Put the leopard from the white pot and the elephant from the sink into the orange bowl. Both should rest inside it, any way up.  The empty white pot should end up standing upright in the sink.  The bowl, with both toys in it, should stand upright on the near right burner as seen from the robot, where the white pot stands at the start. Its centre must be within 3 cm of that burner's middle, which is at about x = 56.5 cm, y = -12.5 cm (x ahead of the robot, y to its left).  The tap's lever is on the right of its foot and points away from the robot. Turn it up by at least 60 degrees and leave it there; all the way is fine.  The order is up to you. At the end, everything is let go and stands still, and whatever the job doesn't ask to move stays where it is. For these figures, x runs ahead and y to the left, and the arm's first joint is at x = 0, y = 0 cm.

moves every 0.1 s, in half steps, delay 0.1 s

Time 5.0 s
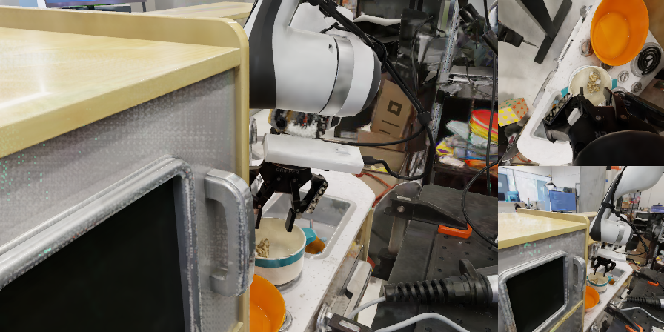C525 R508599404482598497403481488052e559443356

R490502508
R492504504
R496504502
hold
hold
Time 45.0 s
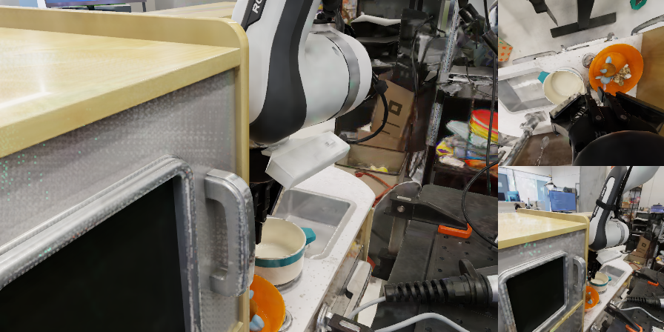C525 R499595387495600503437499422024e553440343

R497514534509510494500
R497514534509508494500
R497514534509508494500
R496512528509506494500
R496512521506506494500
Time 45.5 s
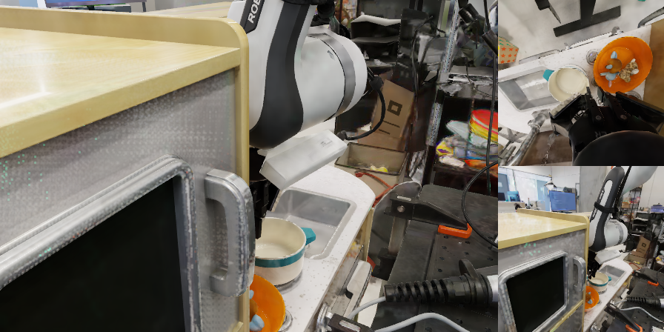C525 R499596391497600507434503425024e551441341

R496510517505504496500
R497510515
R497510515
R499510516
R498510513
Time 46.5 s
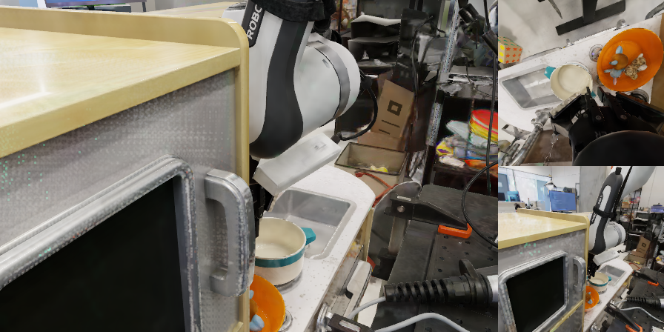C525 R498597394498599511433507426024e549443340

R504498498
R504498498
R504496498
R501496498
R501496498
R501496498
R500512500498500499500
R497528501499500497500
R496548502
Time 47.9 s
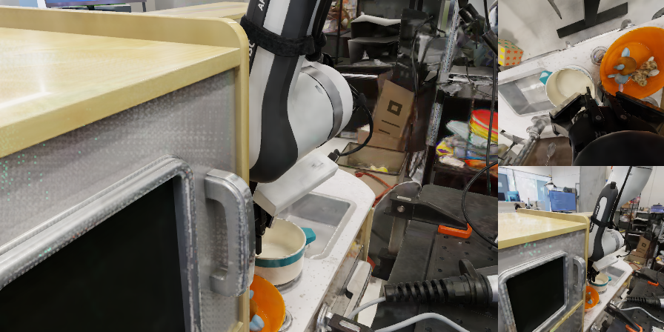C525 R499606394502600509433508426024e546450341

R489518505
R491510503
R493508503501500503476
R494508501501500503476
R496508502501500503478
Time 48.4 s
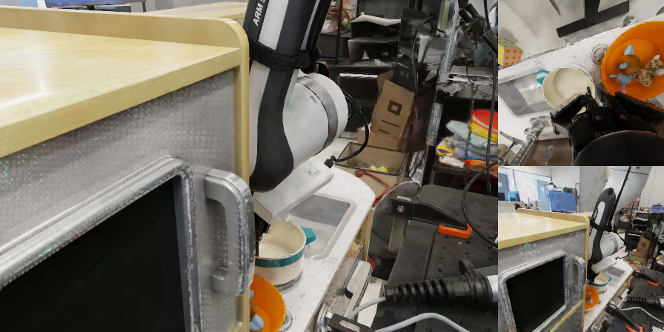C525 R498608394502600510433509426017e545453342

R497508501501500503489
R497506501
R498506499
R500506500
R500506500
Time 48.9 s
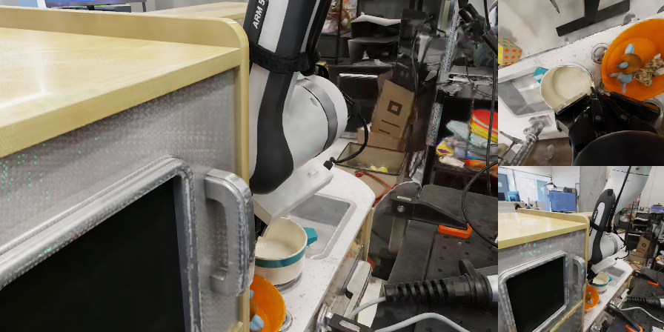C525 R498609395502599510433509426004e545453342

R500504500
R500504500
R500504500
R503494499
R504484501
R507462500
R513442499
R516432498
R519426496
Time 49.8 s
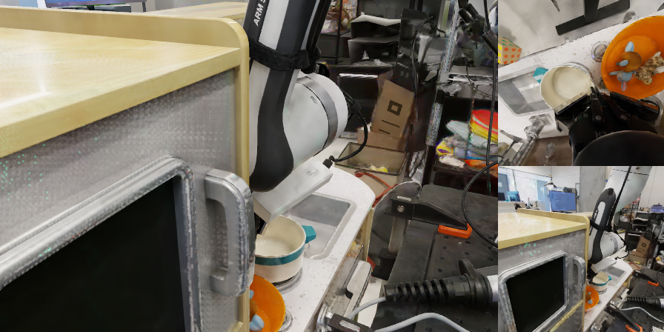C525 R497607396501599511433508426004e545452342

R522438493
R525452490
R527464489
R525472490
R524474492
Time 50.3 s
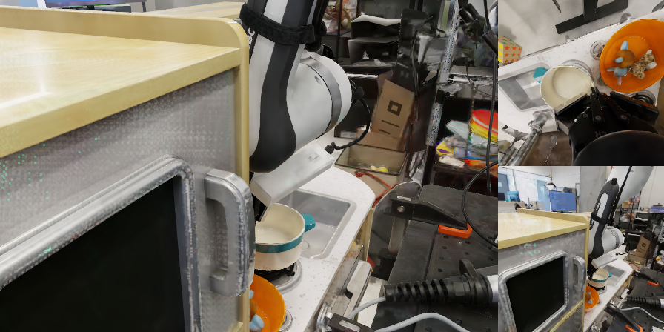C525 R497602396499599511433508426004e547448342

R522472493
R519474493
R513478494
R507486493
R503496495
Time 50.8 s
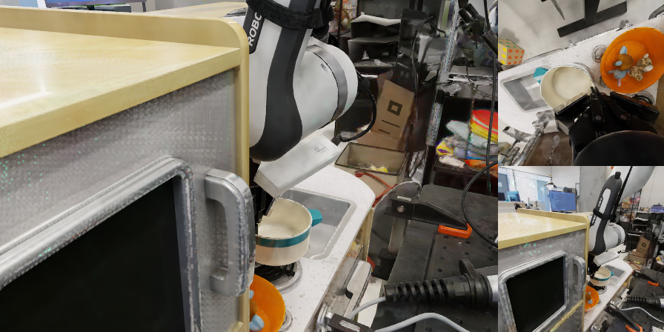C525 R499599395501600510432508427004e548445341

R499502497
R498506499
R496506502
R497506505
R497506505
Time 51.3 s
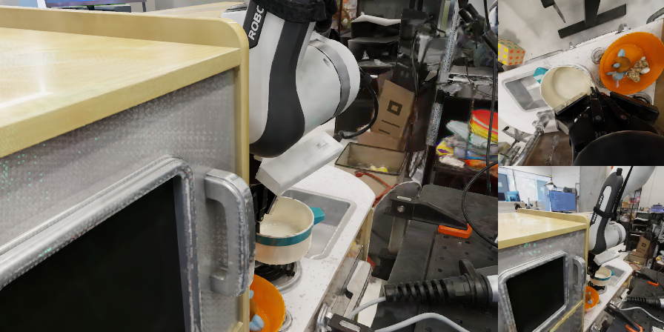C525 R500598394501600510433508426004e549444340

R497506505
R497506505
R496506502
R495506504
R495506504
R493504503
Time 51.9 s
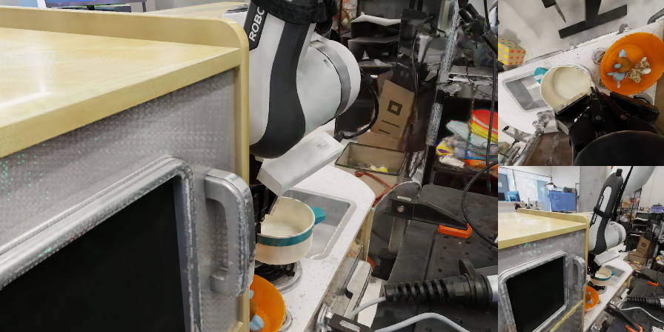C525 R500598394502600510433508426004e549444340

R495502504
R496502502
hold
hold
hold
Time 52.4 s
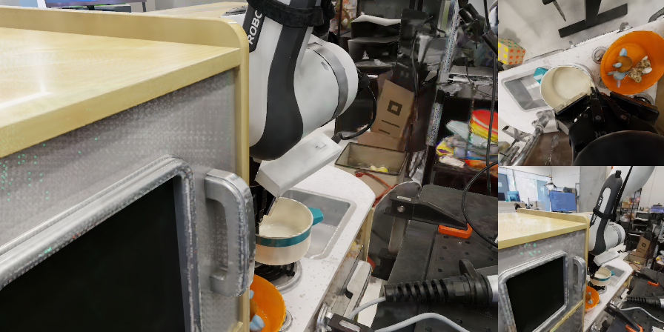C525 R500599395502599510434508426004e548445341

hold
R504500512499498502496
R511500524
R524502551499492502496
R534504572497488501496
R528504564497490501496
R528506566496488502496
R526508565496486502496
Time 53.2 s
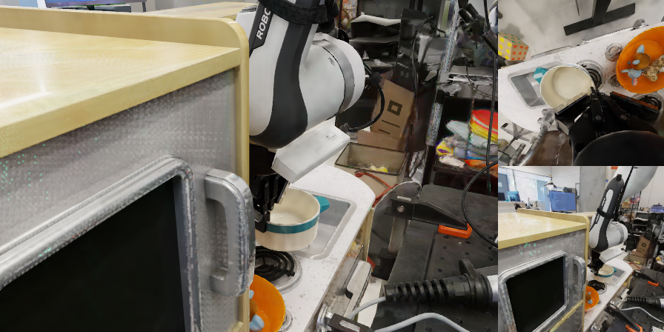C525 R505599405501599510436509423004e551445346

R528510571494482501496
R522508558496486499496
R524510561496486499496
R526512563496486499496
R529514569496484499496
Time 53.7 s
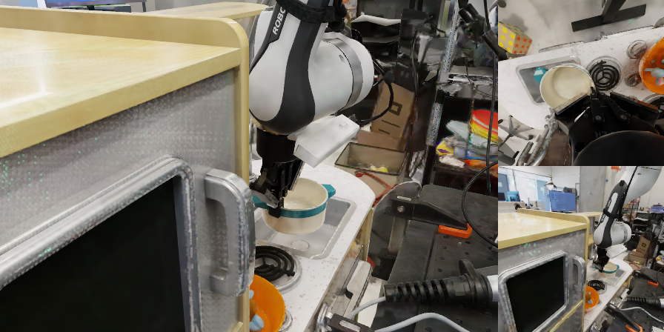C525 R511600418500600510442508419004e556448355

R524512559496488499496
R526514563496488499496
R528516566496488499496
R525518567496486499496
R522534565494488501496
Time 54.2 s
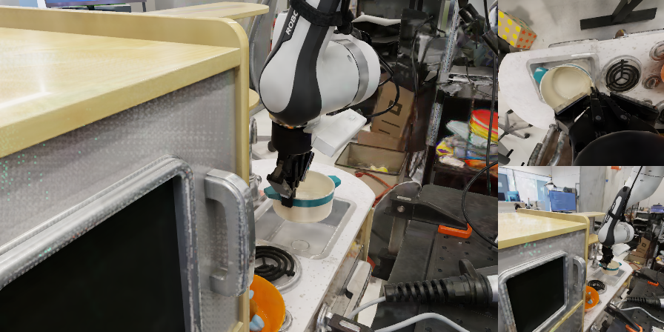C525 R518602431500600509448508415004e560452363

R518550560494490501496
R507574540496492499496
R496592524496494499496
R486600510
R482600502
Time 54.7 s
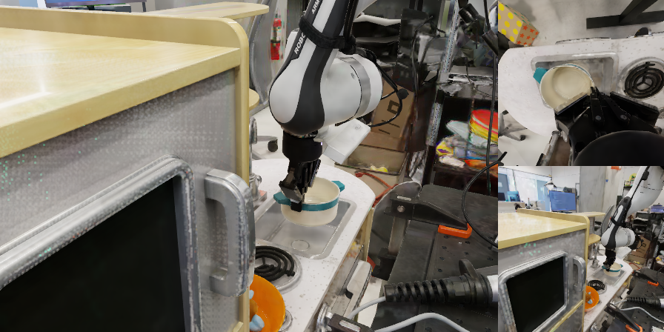C525 R523612440500600507451506413004e563462370

R483590503
R487580508
R488562511
R488548514
R488528514
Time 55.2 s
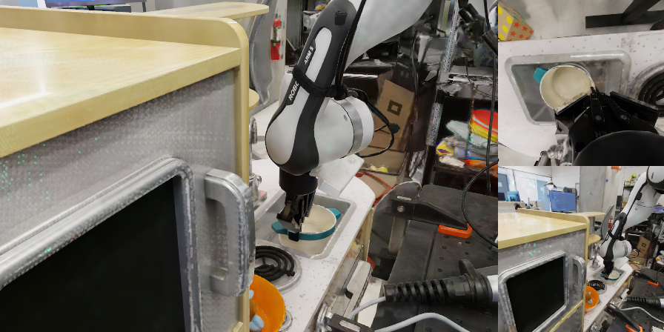C525 R522628438501600506452506413004e562475372

R490514512
R489504509
R491502506
R492502504501500503522
R493502503501500503522
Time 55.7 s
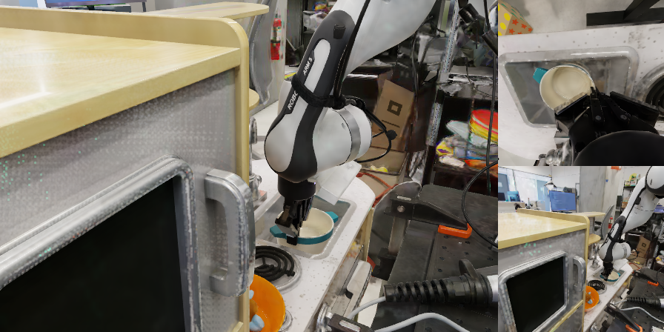C525 R521630440500600506452506412005e562479373

R496502502501500503521
R497502501502502501511
hold
hold
hold
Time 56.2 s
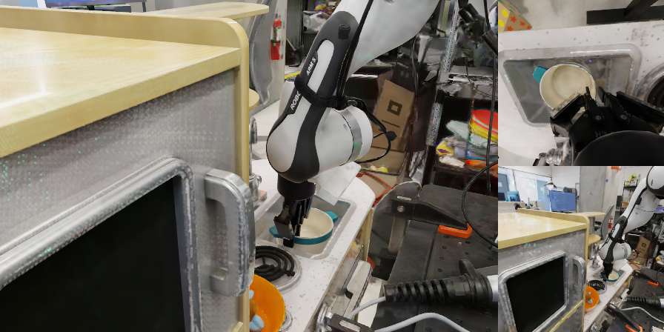C525 R521630440499600507452505412027e563479374

hold
hold
hold
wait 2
R504486498
R506474499
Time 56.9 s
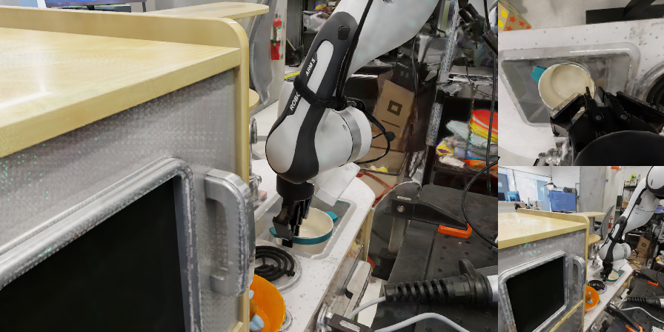C525 R520631440499600507452505413027e563479374

R509450497
R513428494
R514408486496500499500
R514396478493502500500
R509384461485506505500
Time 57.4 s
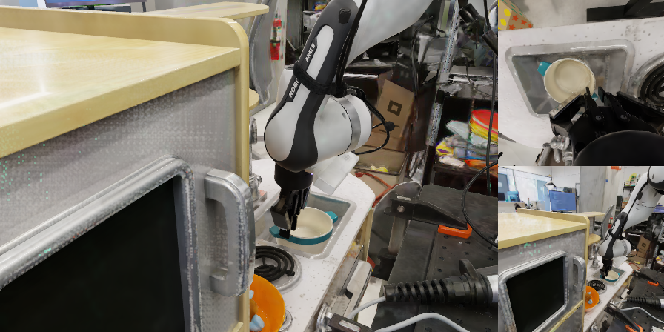C525 R519624442497600508452506413027e563474373

R503376445477508506500
R496386418470512509500
R493398402468514512500
R492430385470512513500
R493456376472510513500
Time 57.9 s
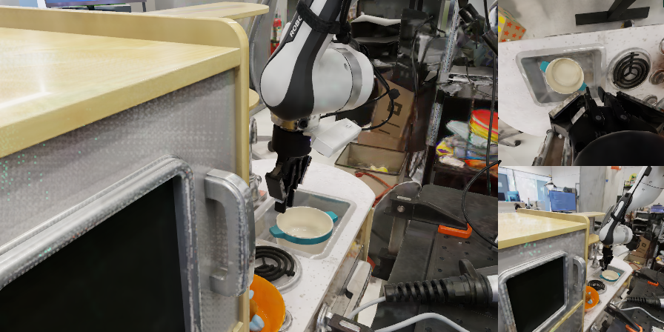C525 R515606434492600498446494416027e568458372

R494474374473508511500
R495482377476508511500
R493482380478508512500
R492480385481508511500
R498478412485506509500
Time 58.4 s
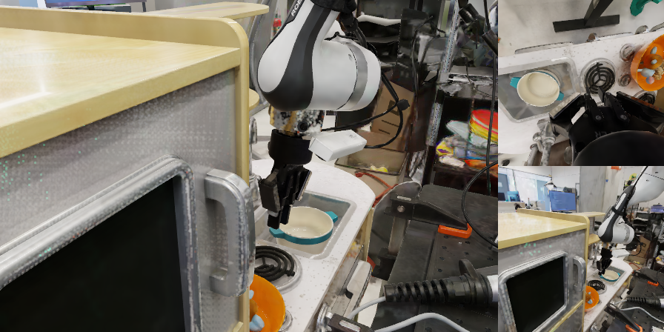C525 R511605415487598486443481420027e571453372

R497478414485506509500
R495476413485508509500
R494478407483508511500
R497478417486506510500
R500478428489506509500
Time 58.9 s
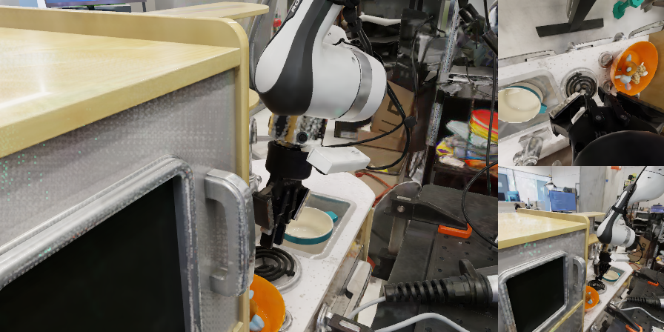C525 R508606401481596479440472425026e572451372

R502478439490504508500
R504478447491504506500
R505478453491502506500
R505478460494502506500
R507478464494502506500
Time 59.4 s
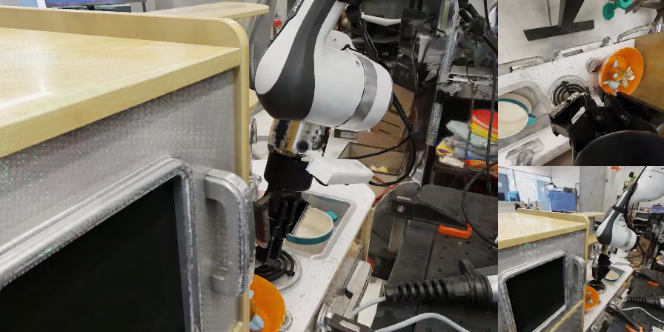C525 R506606392478594475439466428026e574450373

R508478467495502504500
R506478468495500504500
R506480468495500504500
R508480474495500504500
R510480478
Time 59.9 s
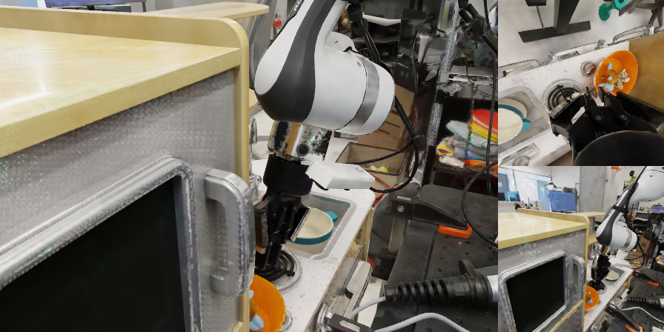C525 R505605388476593473438464430026e574450373

R511480483
R510480488
R510480488
R510480488
R509482489
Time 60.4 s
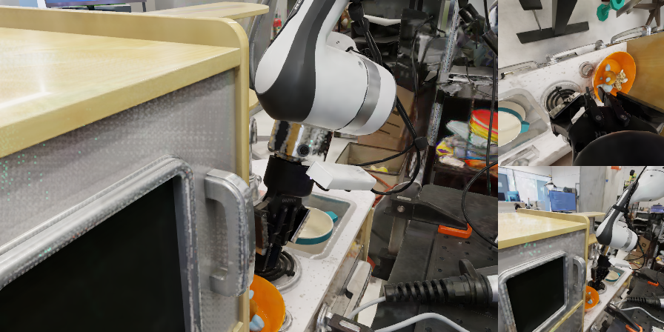C525 R505605386476593472438463431026e575450373

R509486494
R505492496
R501496498
hold
R497504501
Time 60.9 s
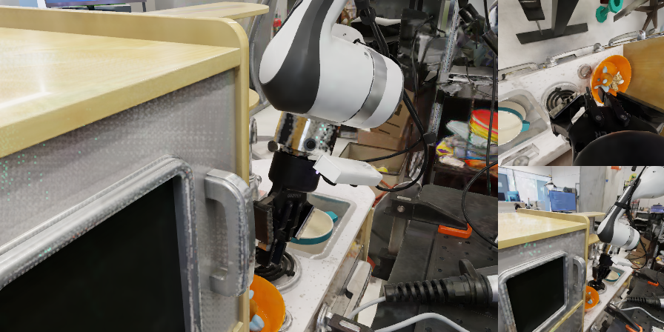C525 R506602385475593472439462430026e576448373

R497504501
R499504502
R497504501
R499504502
R499504502
R499504502
R497504501
R495518497500504500500
R492534490
R487552484500506500500
R482566481500506500500
R475566483
R472560489
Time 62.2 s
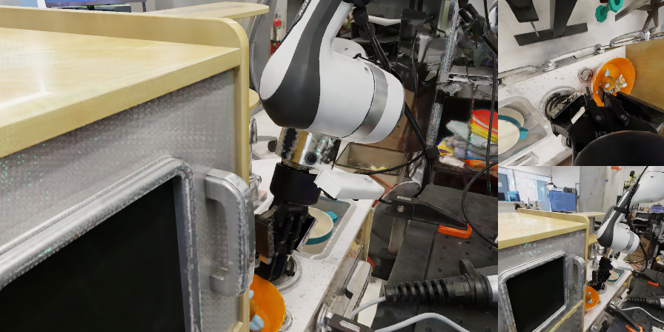C525 R507608383475593472438462432026e575451374

R475542498
R481526504
R486514507
R489508509
R490506508503502499474
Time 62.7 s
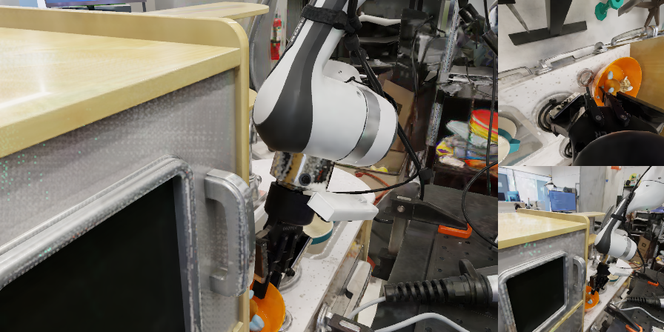C525 R505614381474592471437461432026e573457375

R491506506503502499474
R492506504501502498476
R496506502501502498486
R499506502
R501504503
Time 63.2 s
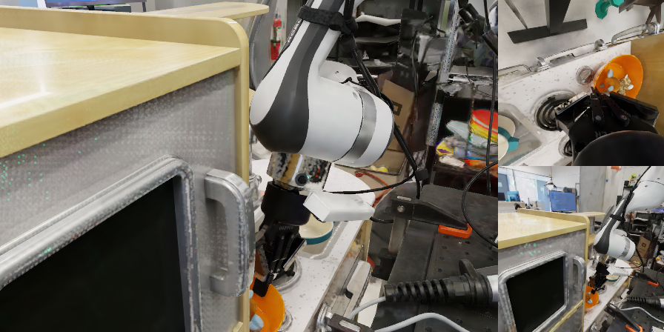C525 R503614381474592472438462432003e572458375

R503504502
R503504502
R503504502
R503504502
R503504502
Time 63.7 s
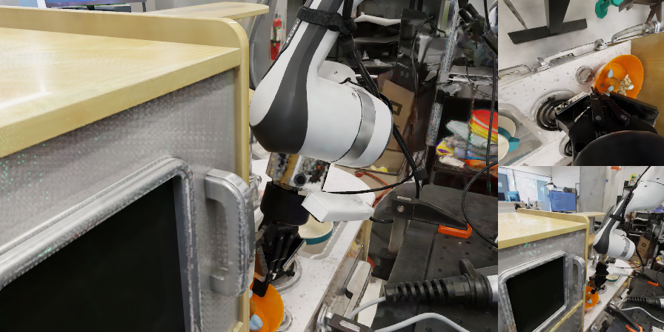C525 R503614382474593472437462433003e572457375

R505486503
R508470506
R510454507
R512440508
R511440502
R512448493
R514458486
R514466483
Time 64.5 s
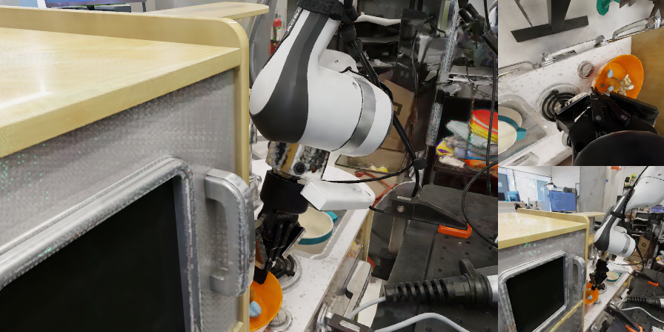C525 R503610385474593475436464432003e572454374

R514468483
R513468484
R512470486
R507476490
R503484492
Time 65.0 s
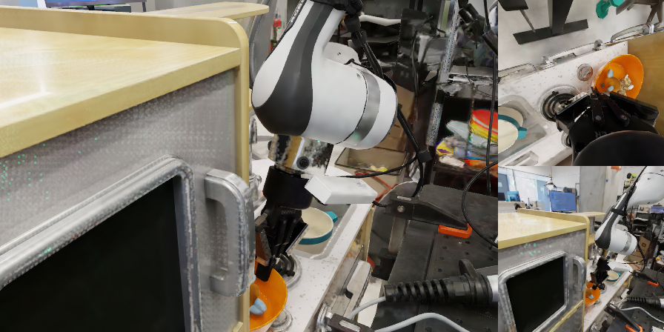C525 R505608384475593474436464432003e573452373

R499492494
R495500497
R494506498
R494506501
R494506501
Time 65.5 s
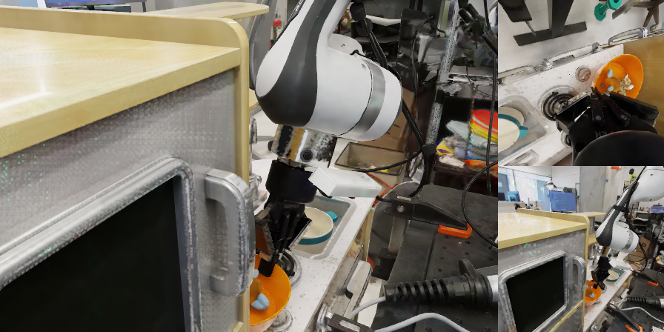C525 R505605382475593472437463432003e574450373

R494506501
R496508502
R496508502
R496508502
R495506504
R494504506
R496502507
R497502505
hold
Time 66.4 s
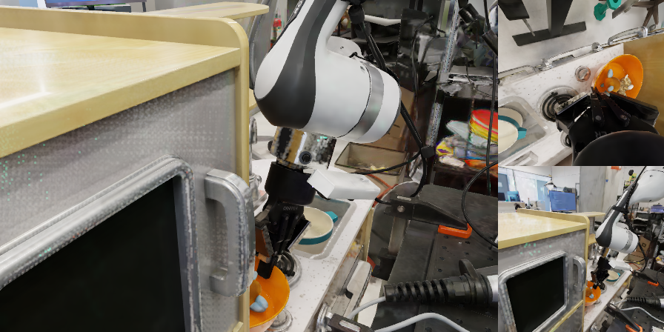C525 R505606383474593472436462433003e574450373

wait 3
R504500512500496500497
R507500526500494500497
R512500554500488500497
R521500576500482500497
R523502568501482498497
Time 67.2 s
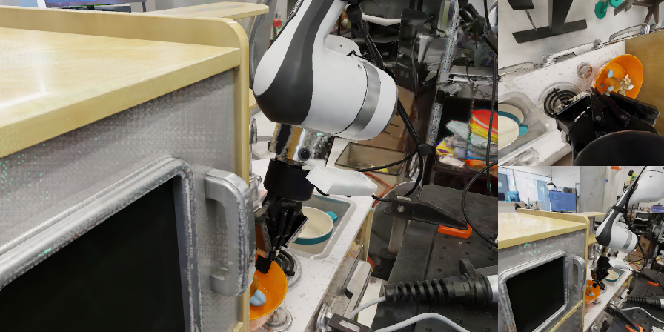C525 R504606387474592472438462432003e575451374

R527504575499480497497
R526506577499478497497
R524508576501478496497
R526508584501478496497
R527508587501476496497
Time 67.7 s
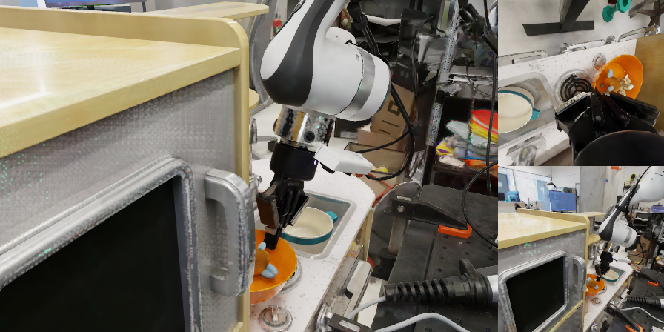C525 R508605401476592470445462426003e578453377

R524508580499476497497
R524510580499478497497
R523514578498478496497
R521532562499482494497
R519548548501486496497
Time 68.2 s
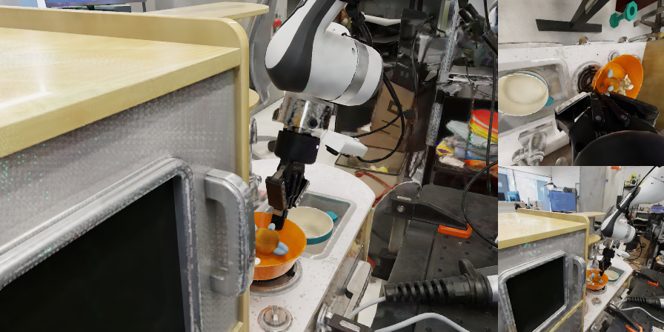C525 R511605415479592468453461421003e580458380

R513554528501490496497
R510552514501492496497
R507536507501492496497
R507520507502494494497
R506508509502494494497
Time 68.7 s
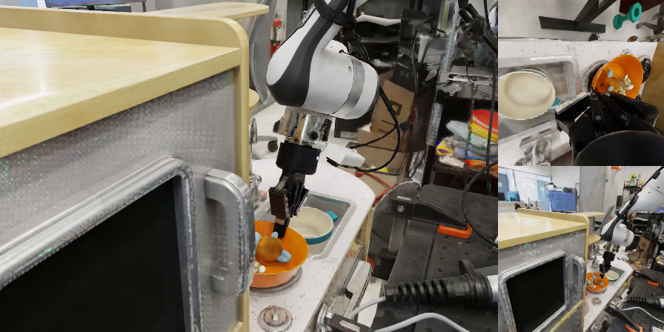C525 R513613419479592466455460420003e580466382

R507502507502494494497
R508502506502494494523
R509502504502494494523
R508502503502494494521
R506502502502496494512
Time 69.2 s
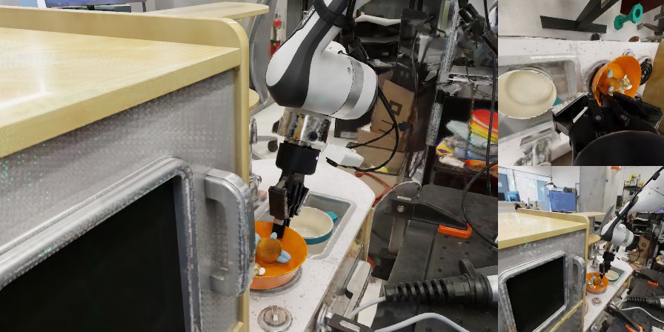C525 R513613420480592467456461419019e580467382

R504502501
hold
hold
hold
hold
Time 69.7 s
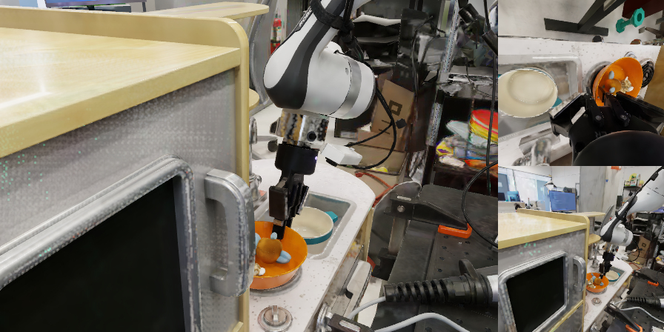C525 R513614420483593467457463418026e579467382

hold
hold
hold
R502488504
R504476508
R507454512501504498500
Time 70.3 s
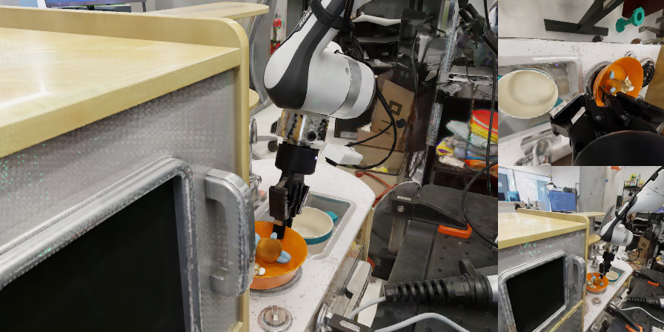C525 R513614420483593467456463418026e579466381

R512434515504506498500
R512424510508512496500
R514420500512518493500
R515418491518526490500
R515418488525534488500
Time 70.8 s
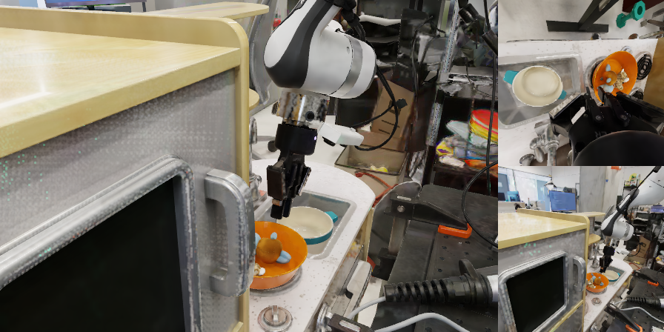C525 R513605425482594472450467420026e579460379

R516422487530538484540
R519426486530540484540
R521430490530542484540
R523436494532542485540
R526440498532542485540
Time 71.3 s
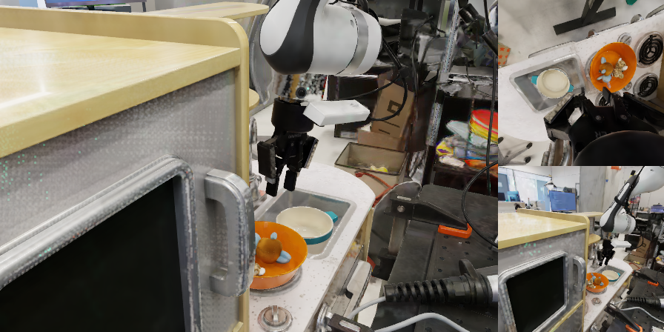C525 R513593426488599492430486430052e572446369

R526444498532542485531
R524450497528536487522
R522456495524532489512
R522466495519524493500
R524474497515518495500
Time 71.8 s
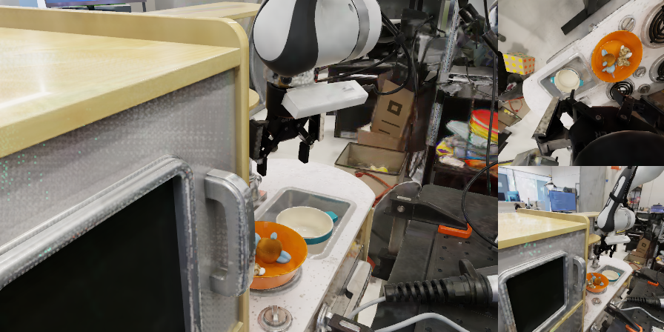C525 R514584428498599511415504448088e563439356

R525484495510512499500
R523492494506506499500
R522496493
R520496492
R517496489
